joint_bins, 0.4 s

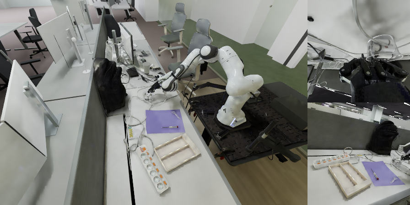R joints -81 62 36 -109 0 201 -45, 521 -535 67, 63 -33 -70, 46 89 0, 25. Camera 746 550 931, -18 -71 -68, -97 25 -1

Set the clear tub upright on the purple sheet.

127 129 129 128 127 131 129 0
